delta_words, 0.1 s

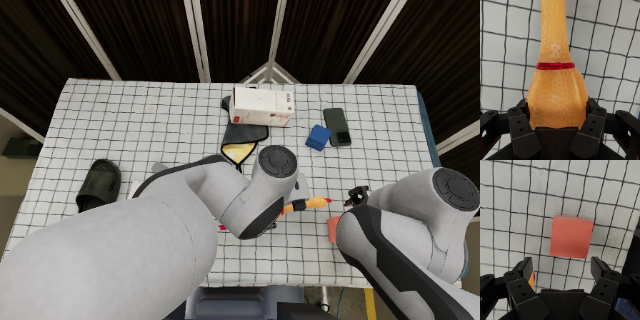R 305 691 101, -4 100 1, 12 1 -99, 72. L 78 743 135, 2 100 -8, 12 -8 -99, 59. Camera 835, 1 93 36, 100 -1 0

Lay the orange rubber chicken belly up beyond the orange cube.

R left 32 up 16 away 32 tipaway 3 ccw 12 tipleft 8 close 6 L left 4 up 27 away 10 tipnear 10 ccw 8 tipright 4 close 40
